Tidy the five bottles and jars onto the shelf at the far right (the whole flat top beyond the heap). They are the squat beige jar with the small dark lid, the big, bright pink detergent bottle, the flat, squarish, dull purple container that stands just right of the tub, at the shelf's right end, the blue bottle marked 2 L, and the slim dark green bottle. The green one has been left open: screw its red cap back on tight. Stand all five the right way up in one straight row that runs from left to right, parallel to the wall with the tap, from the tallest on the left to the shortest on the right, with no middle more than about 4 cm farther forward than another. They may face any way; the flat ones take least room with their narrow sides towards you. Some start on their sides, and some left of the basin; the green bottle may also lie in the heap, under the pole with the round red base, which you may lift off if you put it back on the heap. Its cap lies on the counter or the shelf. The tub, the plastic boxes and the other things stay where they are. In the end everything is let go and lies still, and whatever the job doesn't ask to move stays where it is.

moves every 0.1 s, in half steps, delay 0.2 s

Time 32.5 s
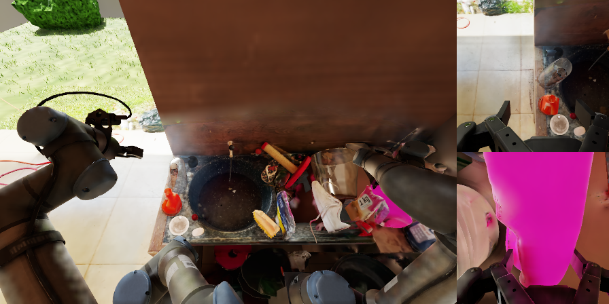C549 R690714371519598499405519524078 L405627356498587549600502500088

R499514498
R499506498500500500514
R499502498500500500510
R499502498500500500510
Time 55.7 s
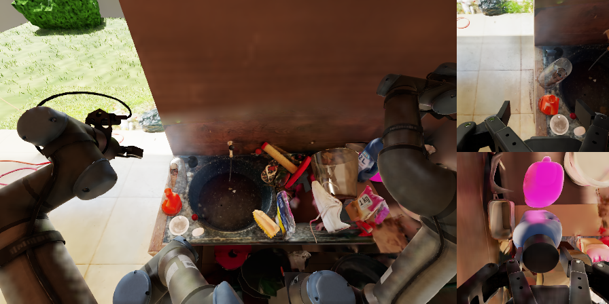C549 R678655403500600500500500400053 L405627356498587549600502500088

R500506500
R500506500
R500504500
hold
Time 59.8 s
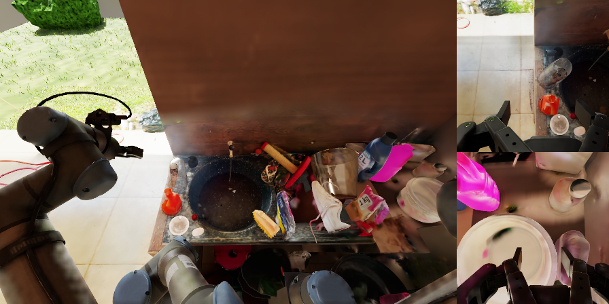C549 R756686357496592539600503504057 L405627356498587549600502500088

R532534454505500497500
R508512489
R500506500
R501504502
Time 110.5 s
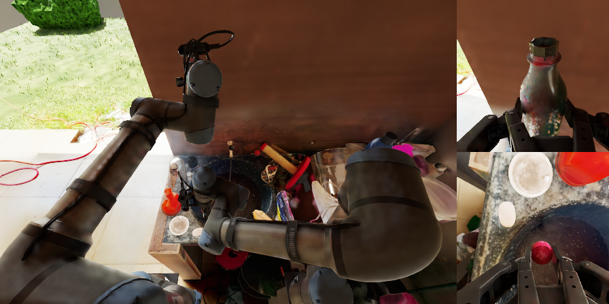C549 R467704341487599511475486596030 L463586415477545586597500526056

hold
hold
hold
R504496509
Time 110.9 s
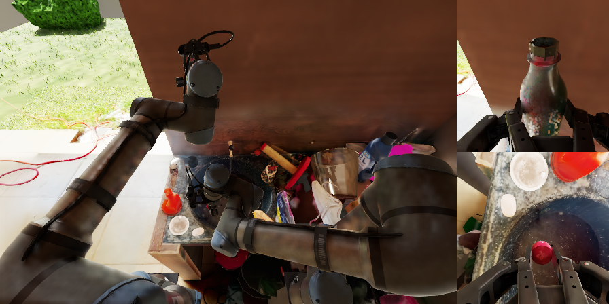C549 R472698341483598513475483595030 L463586415477545586597500526056

R517478536499506498490
R537454575498514496490
R564426613497524493490
R596406638495530494490
R632384655494536492490
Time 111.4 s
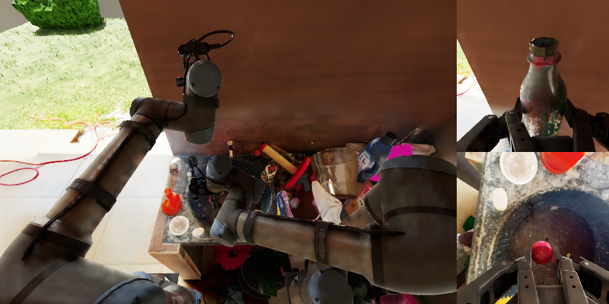C549 R476693350486598513480484597030 L463586415477545586597500526056

R670370655492540493490
R702356644491542491490
R729352620489544494490
R743350589489544496490
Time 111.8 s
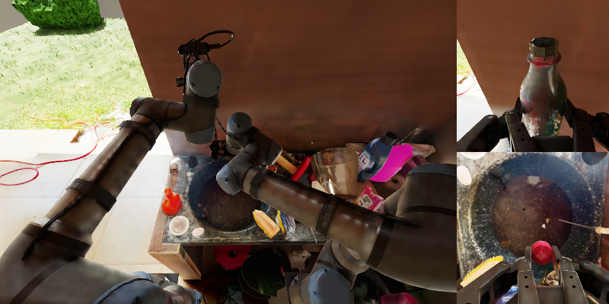C549 R502671377494599511502489599030 L463586415477545586597500526056

R746352554489542496490
R735362520490538498490
R714378495490534498490
R678400479492528502490
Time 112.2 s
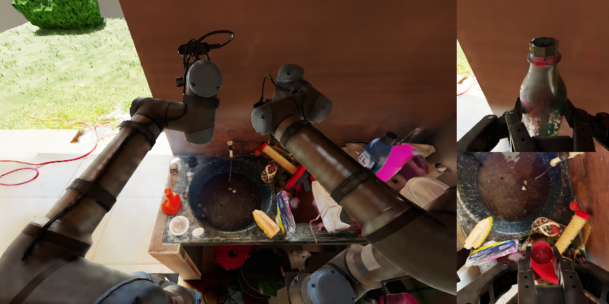C549 R546644392499600505529495596030 L463586415477545586597500526056

R633422473494522501490
R580452478496514502490
R533480491497506499490
R506496499
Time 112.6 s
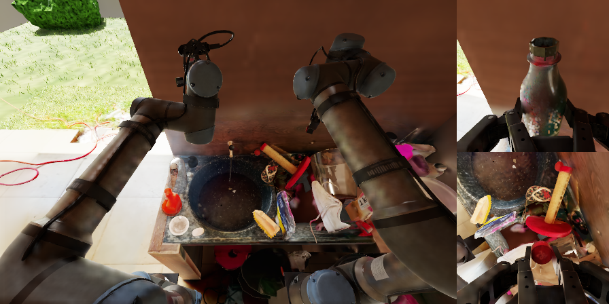C549 R577627388500600500545500589030 L463586415477545586597500526056

hold
hold
hold
L526512508500504500490
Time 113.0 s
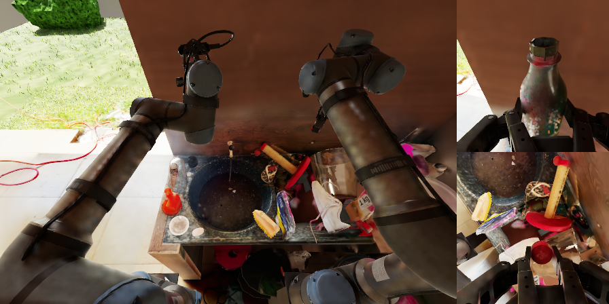C549 R579625388500600499546500589030 L463586415477545586597500526056

L597552527501518502490
L701610543499536503490
L798670533497552504490
L716626513496538502490
L747650479499542503490
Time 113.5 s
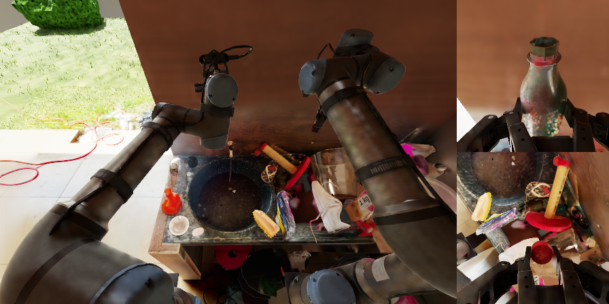C549 R579625388500600500546500589030 L486598420489544589599501512056

L787682438499552503490
L757664439499546503490
L729660408499542503490
L719662382501542502490
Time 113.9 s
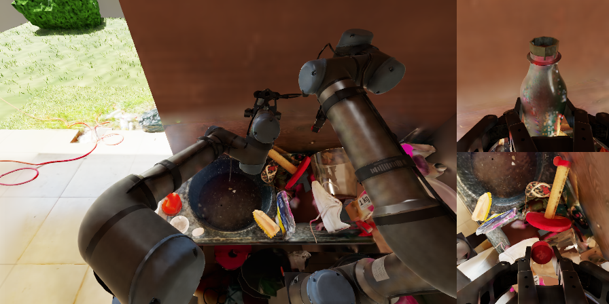C549 R579625388500600499546500589030 L536628415515545588598502482056

L692644390499536503490
L630608406499528503490
L581572433498518501490
L569560444500516500490
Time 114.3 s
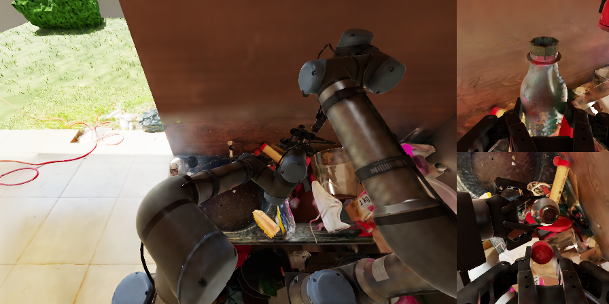C549 R579625388500600499546500589030 L570652398534545582592503460056

L516518486
L500504500
L500504500
hold
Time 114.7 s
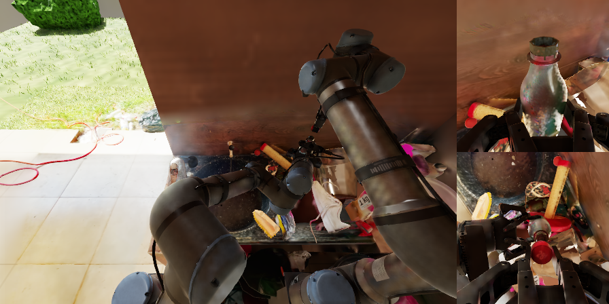C549 R579625388500600499546500589030 L580661389540545580588503453056

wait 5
R501516502
R500548504
R503560505
R503538501
R502510499
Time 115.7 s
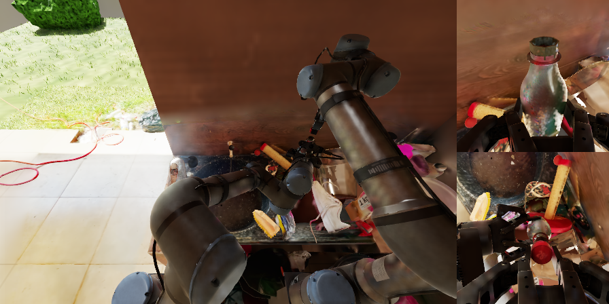C549 R579630388500600499546501589030 L580661389540545579588503453056

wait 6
R503504501
R504508500
R504512500
R504514498
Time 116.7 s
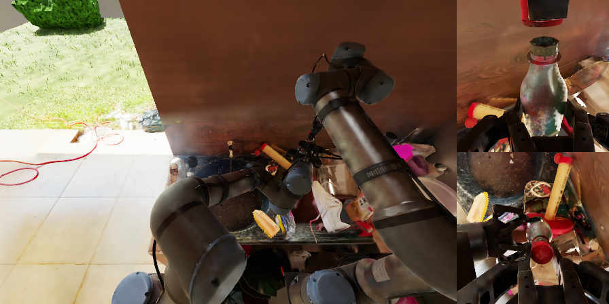C549 R579634389500600500546500589030 L580661389540545579588503453056

R502512499
R502512499
R500510500
R502510499
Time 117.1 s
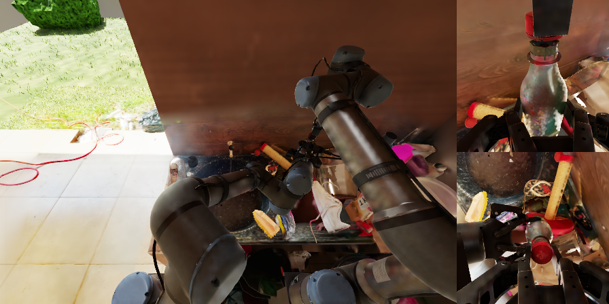C549 R580636388500600499546500589030 L580661389540545579588503453056

R502508499
R501510502
R500510500
R500510500
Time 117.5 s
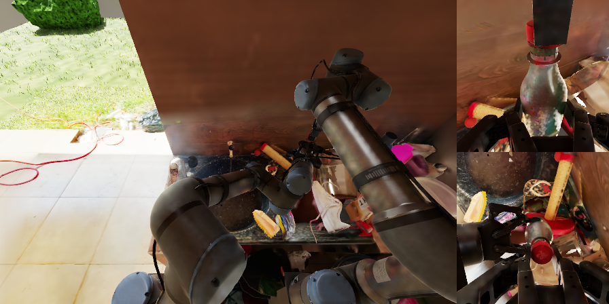C549 R580637388500600500546500589030 L580661389540545579588503453056

R500508500
R500508500
R500510500
R502510499
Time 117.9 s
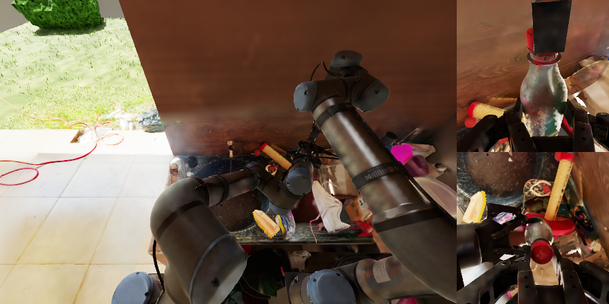C549 R580639388500600500546500589030 L580661389540546579588503453056

R502510499 L500496500
R502510499 L500494500
R502510499 L500494500
R501508497 L500492500
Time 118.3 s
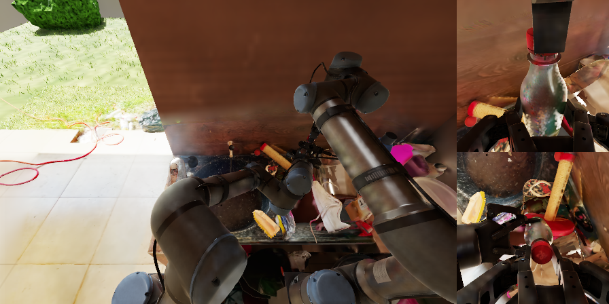C549 R580640389500600500546500589030 L580662389540546579588504453056

R501506497498506501490 L500492500
R501506497498512501490 L500492500
R500504500498524501490 L500492500
R500504500499532498490 L500492500
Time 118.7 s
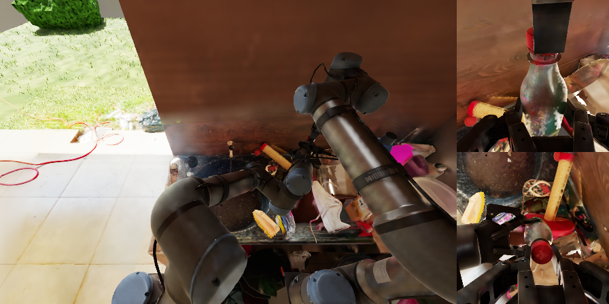C549 R580640389500600501548500588030 L580662389540546579588504453056

R500504500499546498490 L500492500
R502506499497556499490 L500494500
R501506497498562501490 L500494500
R499506498498564501490 L500496500
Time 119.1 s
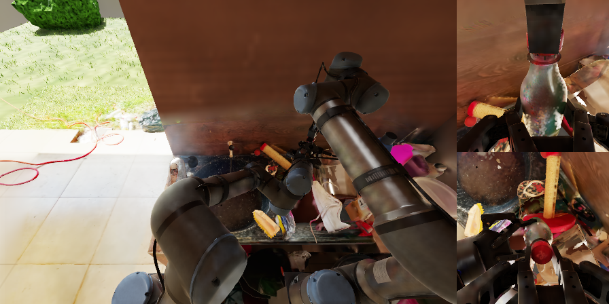C549 R580640389500600501567499575030 L580662389540546579588503453056

R500506500498562501490 L500496500
R500506500497562499490
R502506499497562499490
R502506499497564499490
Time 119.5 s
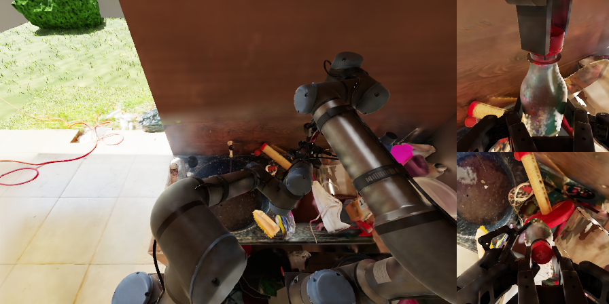C549 R580640389500600501590500543030 L580662389540546579588503453056

R502506499498562501490
R502506499498562501490
R502506499497562499490
R502506499497564499490
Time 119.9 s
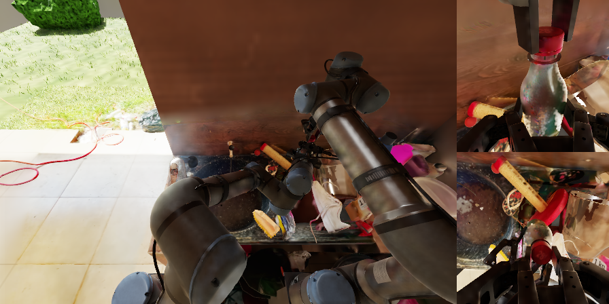C549 R580639389500600501600500504030 L580661389540546579588503453056

R502506499497564499490
R502506499498562501490
R502506499497562499490
R502506499497562499490 L501504502
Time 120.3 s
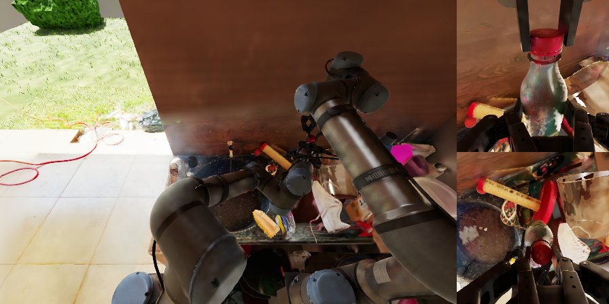C549 R580639389500600501594500465030 L580661389540545580588503453056

R501506497497564499490 L501506502
R502504499498562501490 L499508503
R501504497498562501490 L498510501
R501504497498562501490 L498510501
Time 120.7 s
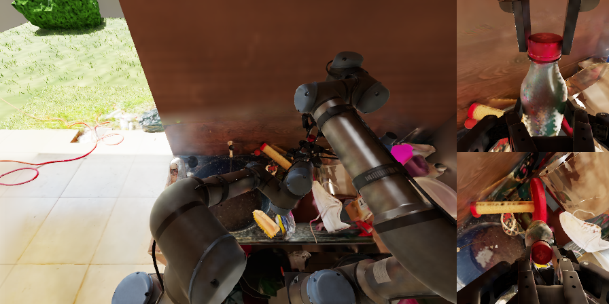C549 R580639389500600501572500431030 L580660389541545580588503453056

R501506497499562498490 L498510501
R502506499497562499490 L498510501
R502506499497562499490 L498510501
R502504499498564501490 L498508501
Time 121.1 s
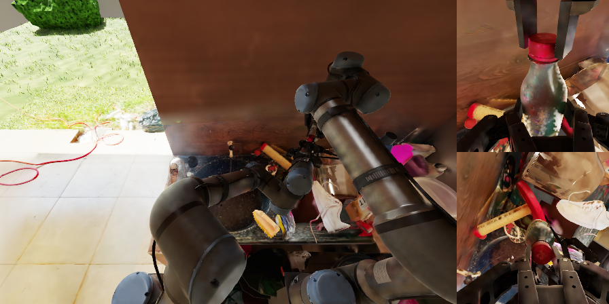C549 R580640389500600501540501408030 L580660389541545580588503453056

R501504497500564500490 L498508501
R501504497497562499490 L500508500
R500500500500500500490 L500508500
R500500500500500500490 L500508500
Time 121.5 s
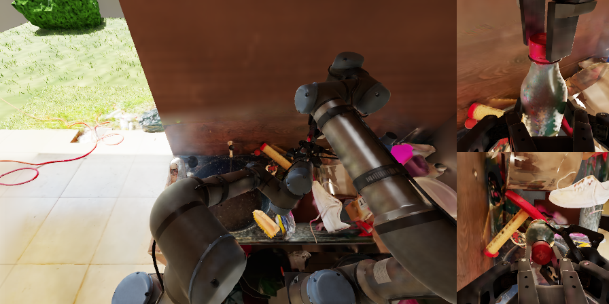C549 R580640389500600501501501400030 L580660389541545580588503453056

R500500500502494499490 L500508500
R499500498500518500490 L500510500
R500502500 L500510500
L500508500
